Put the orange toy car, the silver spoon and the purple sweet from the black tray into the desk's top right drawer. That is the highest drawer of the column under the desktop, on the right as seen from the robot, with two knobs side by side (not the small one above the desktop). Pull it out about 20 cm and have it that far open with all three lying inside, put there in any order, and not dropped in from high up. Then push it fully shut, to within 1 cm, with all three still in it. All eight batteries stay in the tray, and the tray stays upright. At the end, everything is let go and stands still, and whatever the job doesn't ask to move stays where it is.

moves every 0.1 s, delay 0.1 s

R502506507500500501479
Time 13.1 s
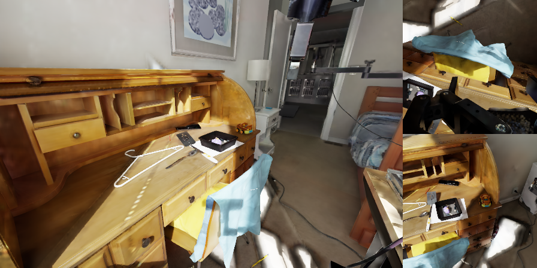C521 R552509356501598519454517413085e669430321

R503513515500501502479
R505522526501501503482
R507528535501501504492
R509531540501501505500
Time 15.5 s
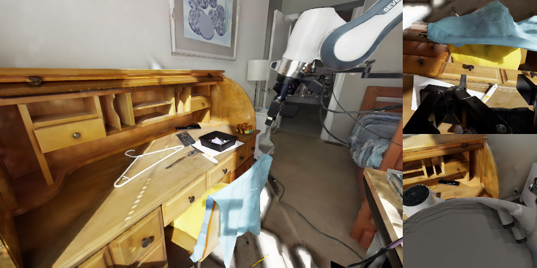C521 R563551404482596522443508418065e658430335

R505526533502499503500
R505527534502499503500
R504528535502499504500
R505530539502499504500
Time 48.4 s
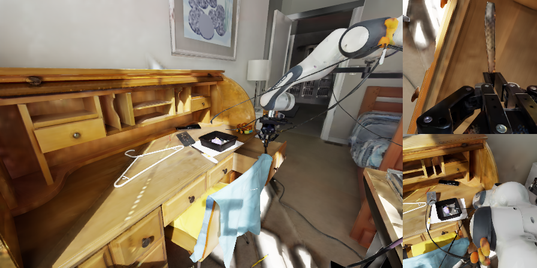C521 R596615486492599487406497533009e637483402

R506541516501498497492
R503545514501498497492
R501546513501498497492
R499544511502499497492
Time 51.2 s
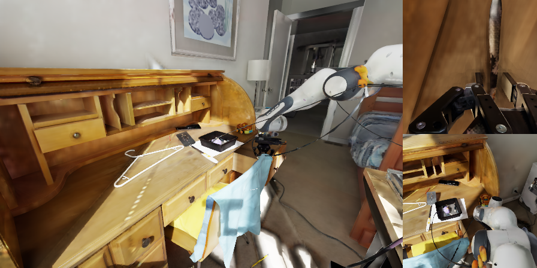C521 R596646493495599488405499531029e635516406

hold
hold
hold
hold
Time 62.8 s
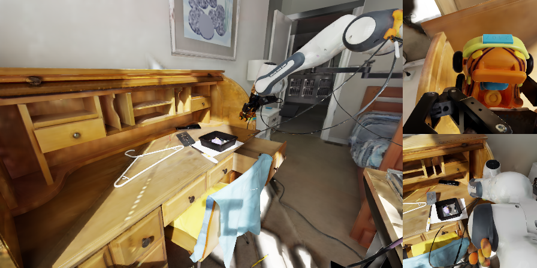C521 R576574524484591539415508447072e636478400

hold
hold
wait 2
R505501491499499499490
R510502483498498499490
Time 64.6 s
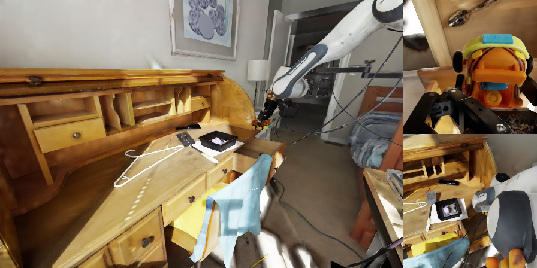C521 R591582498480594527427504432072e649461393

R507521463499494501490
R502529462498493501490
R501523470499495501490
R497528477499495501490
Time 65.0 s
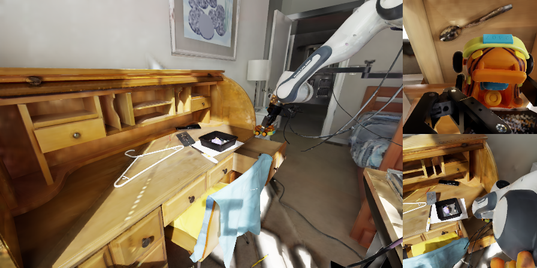C521 R593589489479595523432502427072e651460393

R493533483499495501490
R489540484499495501490
R490534489500496502490
R487536492501497502490
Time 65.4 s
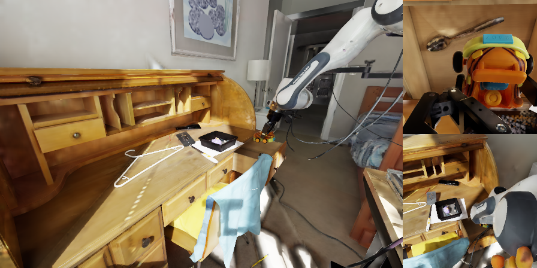C521 R592598484478596518436500423072e651464396

R485538494
R483542494
R485534496
R485537500503500500490
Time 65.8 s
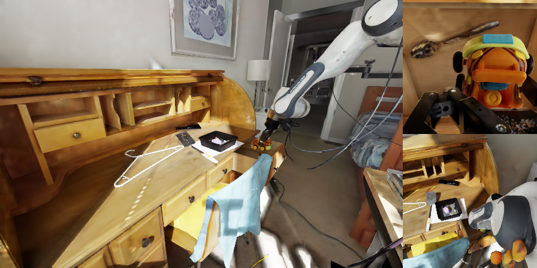C521 R588609481476596516438498422072e649471400

R485538504503501499490
R484539506503501499490
R481541511504501499490
R480541514504502500490
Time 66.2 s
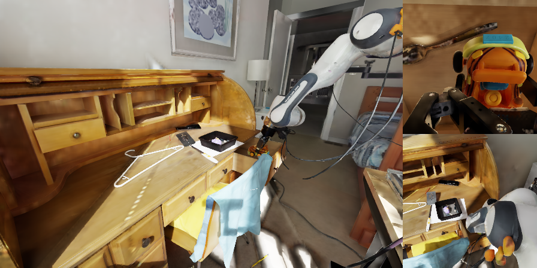C521 R583620480476596515439497421072e645479403

R481538517504503500490
R486527514503503500490
R488522514503503500490
R490518513503503500490
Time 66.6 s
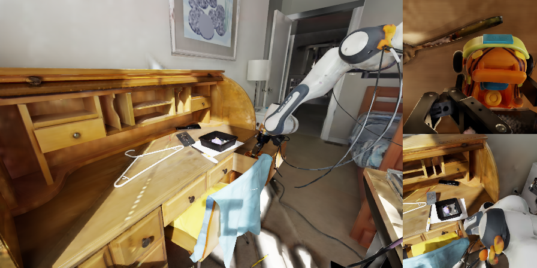C521 R578630483476596516440498420072e640490405

R491516512503503499490
R491515510502503499490
R492514508502503499490
R494510505501503499490
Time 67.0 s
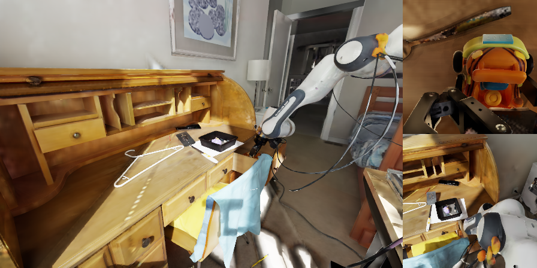C521 R576634486475595517439498421072e639495406

R496509504501503498490
R497509504501502498490
R496509503501502498490
R496509503501502498490
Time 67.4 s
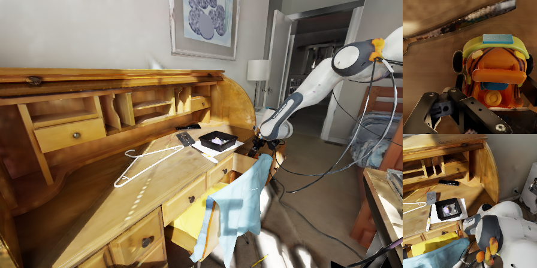C521 R574636487475595518439499421072e638499407

R498508502500502498490
R499507501500502498490
R500505500501502498514
R500503500501502498513
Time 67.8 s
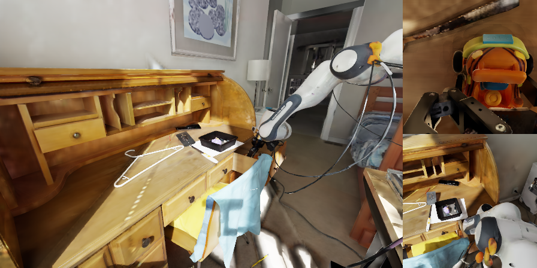C521 R574638488475595518439499421072e637501407

R500502499501502498513
R500502499501502498507
R501503498501502498500
R501503497
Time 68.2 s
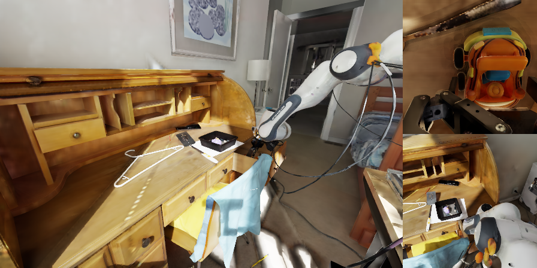C521 R573638489475595518439499421085e637502407

R501502498
R501501498
hold
hold
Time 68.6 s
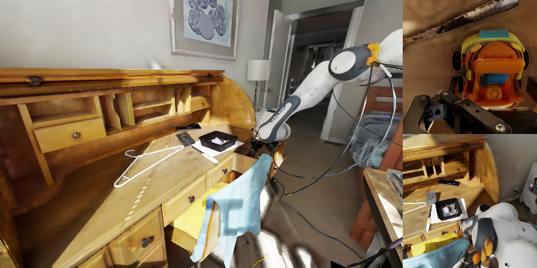C521 R573639488477596519438500422085e635502406

hold
hold
hold
hold
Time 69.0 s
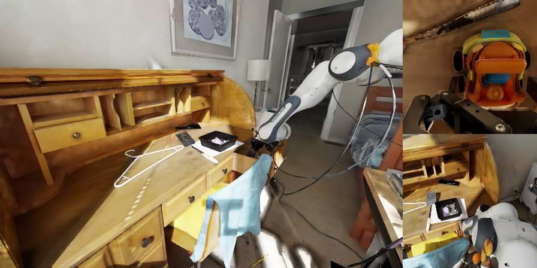C521 R573639488477595519438501422085e635502406

hold
hold
hold
hold
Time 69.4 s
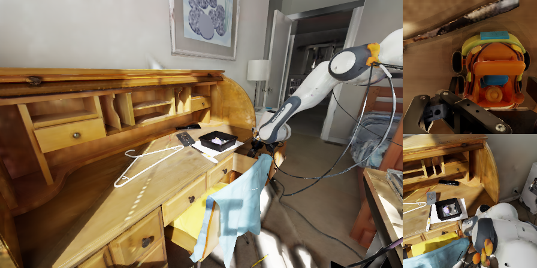C521 R573639488477595519438501422085e636502406

R505491497
R509483494
R518465485
R526449477
R524432470
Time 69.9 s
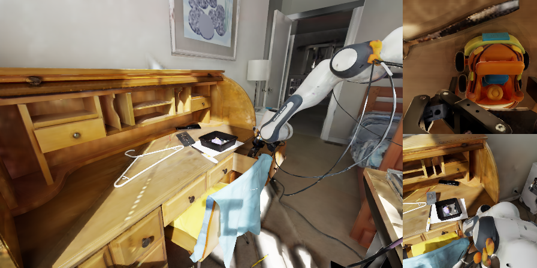C521 R576636488476595521437501422085e637497406

R519422465
R512438469
R499438469
R488439469497500499500
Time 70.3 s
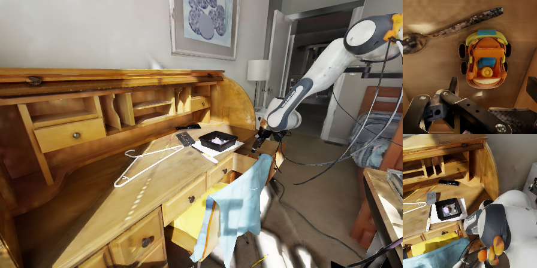C521 R579620484476595521437502422085e641482403

R476436470496500499500
R469431471496500498500
R461432473496500497500
R455436475495501496500
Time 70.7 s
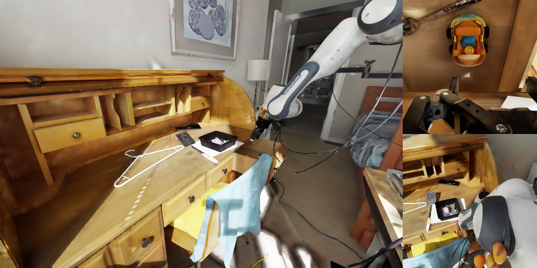C521 R572601478475594521438501422085e640468395

R455450478495501495475
R456462484495501495475
R458472491495501495478
R471483497496501496488
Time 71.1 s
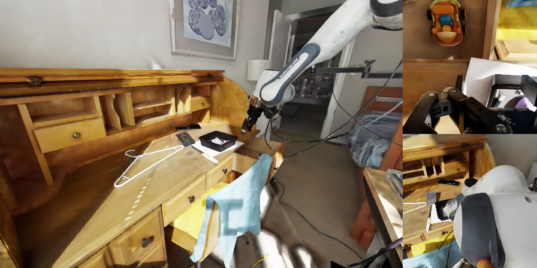C521 R558586472477596519438501422068e636460387

R469489500496501496500
R464493502495501495500
R455494502495501495500
R461497503496501496500
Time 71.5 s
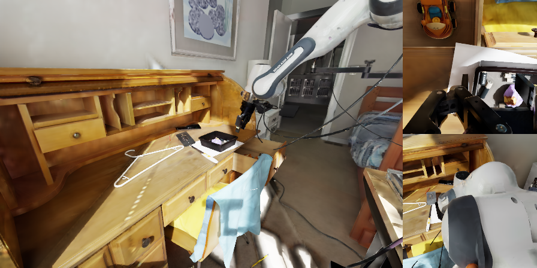C521 R549581470480597516437500422060e632461386

R457500504496501496500
R458502505496501495500
R458502507496501495500
R463502507497501495500
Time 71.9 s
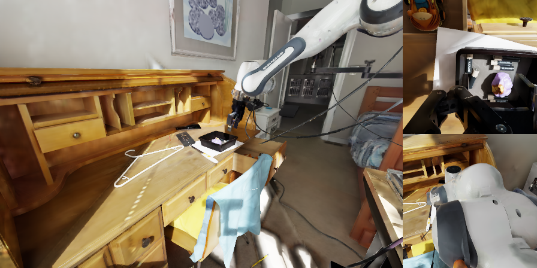C521 R539579469483598514436500423060e626465386

R467503507497500496500
R472503506497500496500
R475502506498500497500
R478502506498500497500
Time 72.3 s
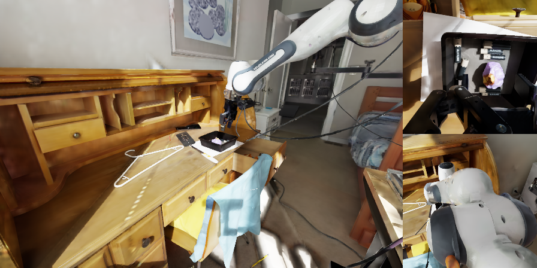C521 R530579470486598511436500423060e621472387

R480501504498500497500
R484501503498500497500
R485501503498500497500
R486501502498500497500
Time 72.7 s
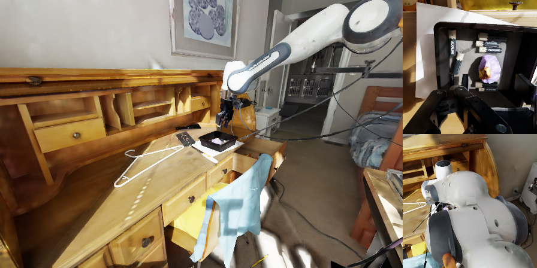C521 R526579470487599511436500423060e618476387

R485501502498500497500
R486501501
R489501501
R492501501
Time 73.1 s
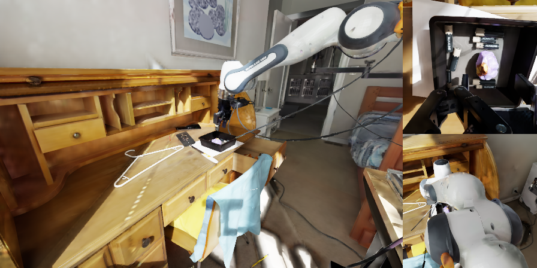C521 R523579471488599510436500423060e616480388

R494501501
R496501500
R495500501
R495498501
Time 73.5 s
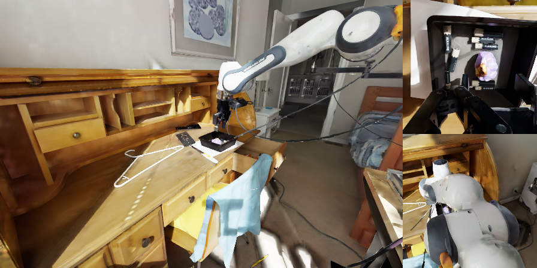C521 R522580470490599509436500423060e615482388

R496496502
R498496502
R500497501
hold
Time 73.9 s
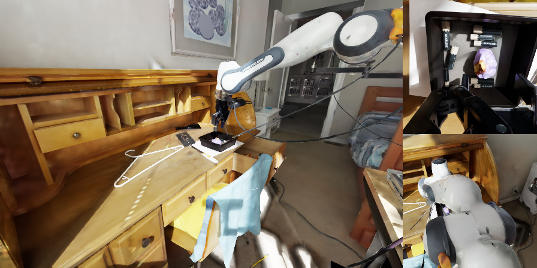C521 R521580471490599509436500423060e614484388

hold
hold
hold
hold
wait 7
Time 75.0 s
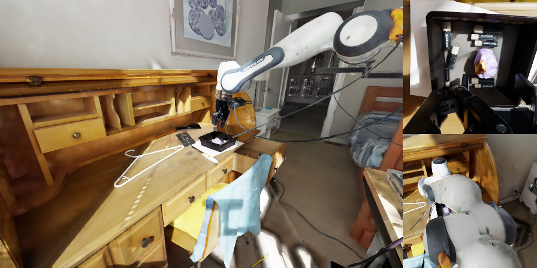C521 R521580471490599509436500423060e614484388

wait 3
R498508501501499501500
R496518502501498501500
R493532503501497502500
R490544506502496502500
R489541507502496502500
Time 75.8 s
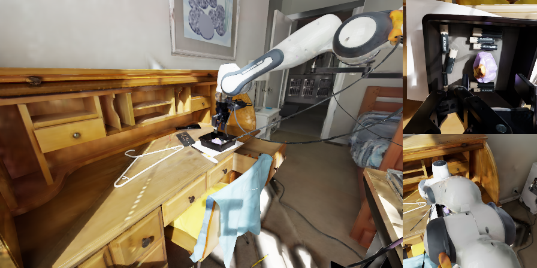C521 R521584470490599508436500423060e613485388

R488542509502496502500
R487539511502496502500
R486531512503496502500
R486524512503496502500
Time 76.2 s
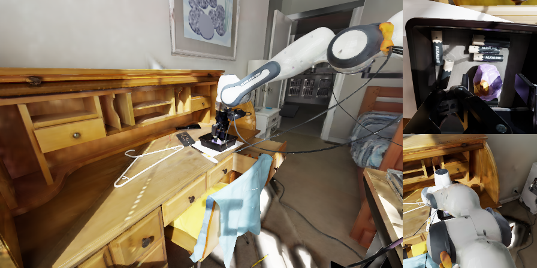C521 R521596470489599507436499423060e612492389

R487517510503496501500
R487511509503497501500
R488508509503497501500
R490508508503497501500
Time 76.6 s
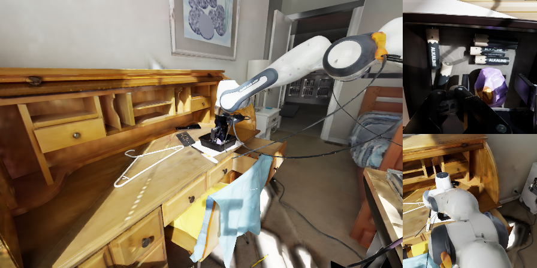C521 R520600471489599507437498423060e611497390

R491506507503497501460
R492505507503497500460
R492504506503497500460
R493504506503497500460
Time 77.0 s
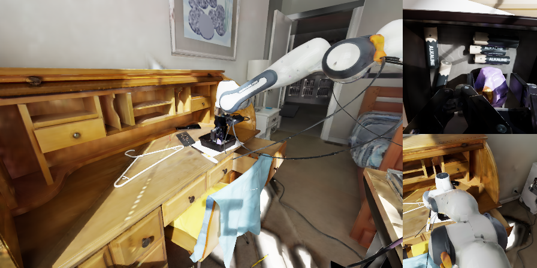C521 R519601471488599508437498423045e611499390

R493504506502497500460
R495504506502497500460
R497504505502498500460
R499504504
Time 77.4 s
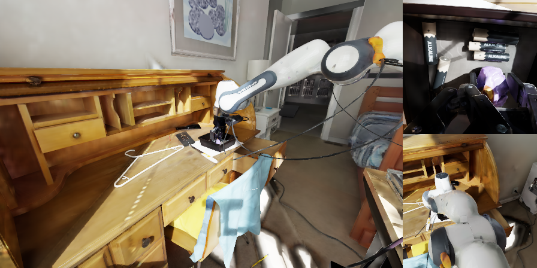C521 R517601472487599508438499422041e610500390

R500504503
R500504503
R501504502
R503494502
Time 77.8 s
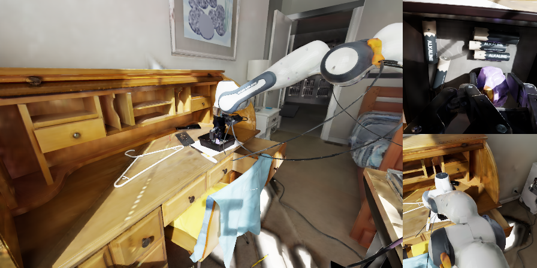C521 R517601473487599509438499421041e610501390

R505483502
R510462503
R516442504
R522432503
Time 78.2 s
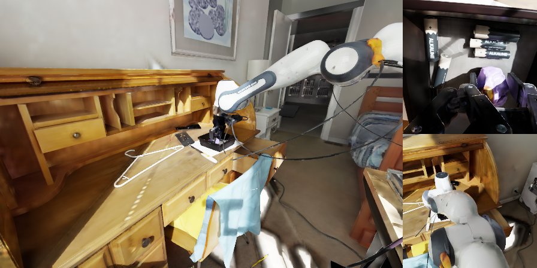C521 R516599474486599510438499421041e611500390

R529431500
R530444495498499497490
R528458491497499497490
R522474487497499498490
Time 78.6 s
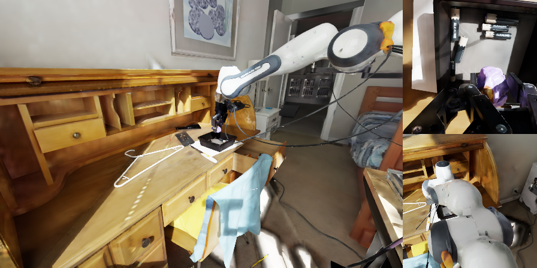C521 R520582478486598512438501421041e613490390

R516485486497499498490
R513491486497499498490
R511492487497500499490
R510491489
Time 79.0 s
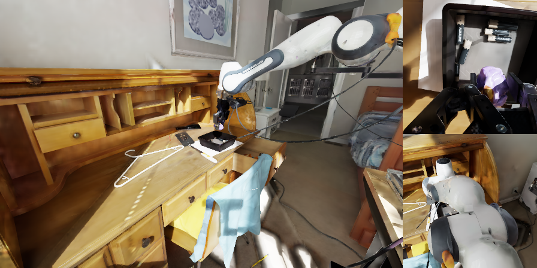C521 R522580477487599512439501421041e615485389

R509489490
R508489490
R507493490
R506500491
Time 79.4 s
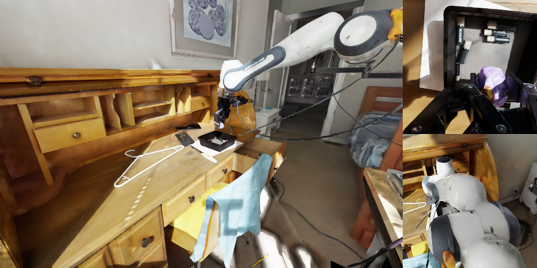C521 R523577477487598511439501421041e616483389

R505505492
R503507495
R500506498
R498503501
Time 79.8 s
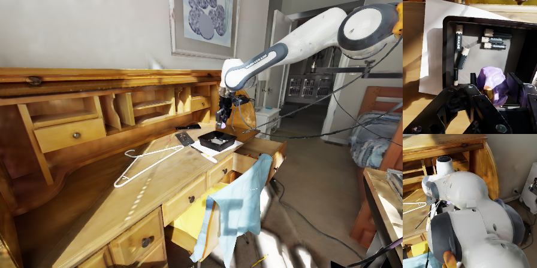C521 R525577474488599509439500421041e617480389

R497500503
R497499503
R497499503
R497499503
R497499503
R497499503
R497500503
R498501502
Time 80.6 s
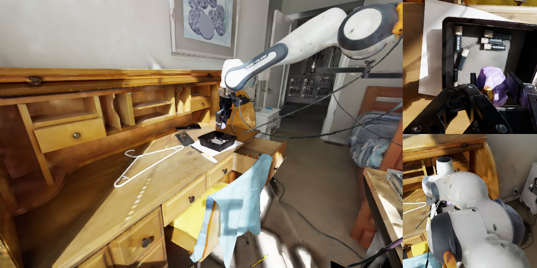C521 R525577474488599509439500421041e617480389

R498502502
R499503501
R499503501
R499503501
R499502501
R499502501
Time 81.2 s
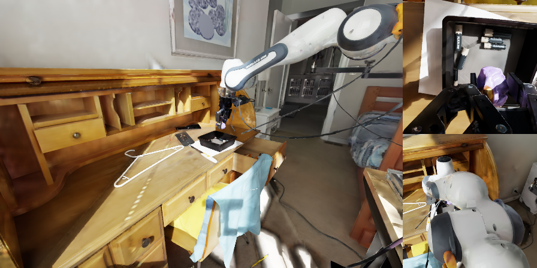C521 R525577474488599509439500421041e617480389

hold
hold
hold
hold
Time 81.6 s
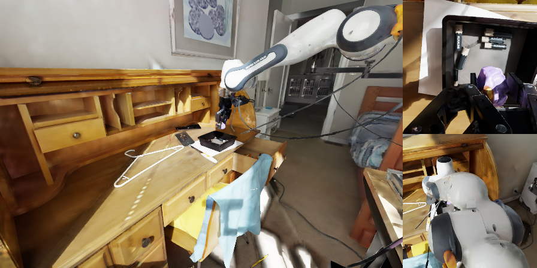C521 R525577475488599509439500421041e617481389

hold
R509501501500501499490
R519503502500503498490
R533506504501506496490
R546508505501508494490
R554508503501509493490
R545502500501507495490
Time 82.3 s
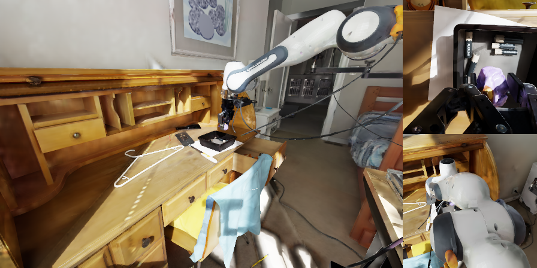C521 R529580477490599510436501423041e618481390

R547499498501507495490
R550499497502508494490
R556501497502509493490
R548500496502507494490
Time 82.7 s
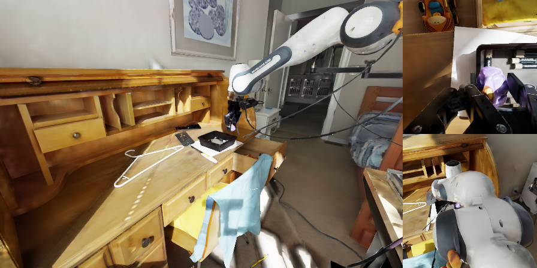C521 R542583479495599510430504429041e621477390

R550500496502507494490
R553500497502508493490
R558502498502509492490
R549500497502507494490
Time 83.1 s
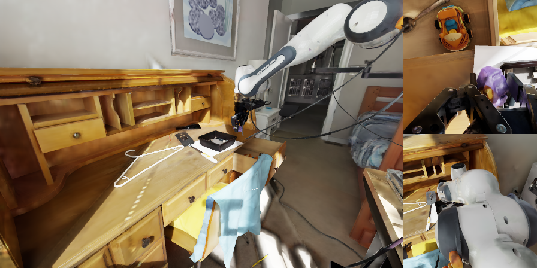C521 R551585480500599510425507434041e623473389

R550500497502507494490
R552501497502507494490
R557501497502508493490
R548500496502506494490
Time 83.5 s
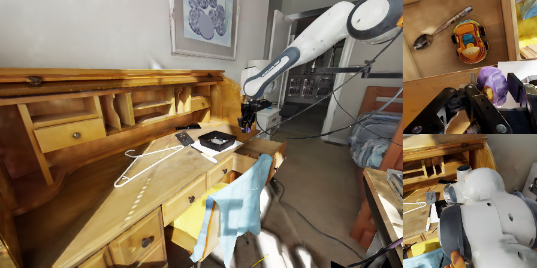C521 R563587482506599510421511440041e625471389

R549502497502507493490
R550504498503508493490
R554507499503509493490
R545505498502507494490
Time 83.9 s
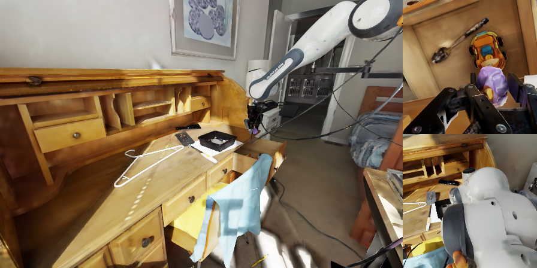C521 R577590484512599510417516447041e627469390

R544509500502507494490
R544513503502508493490
R546518506502509492490
R538517505502507494490
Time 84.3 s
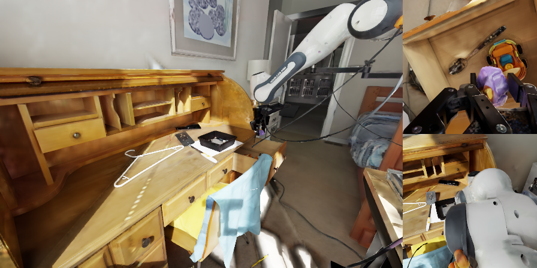C521 R586592486517598510414520452041e628469390

R535524508502507494490
R532529512502508493490
R533534517502509492490
R526528517502507493490
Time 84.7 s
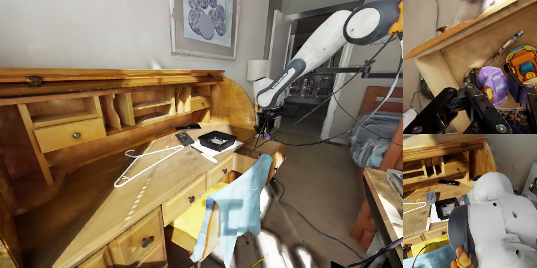C521 R597600488523597508411525460041e628473393

R525531519502505494490
R525533520501504495490
R527536523501503496490
R524529519501502496490
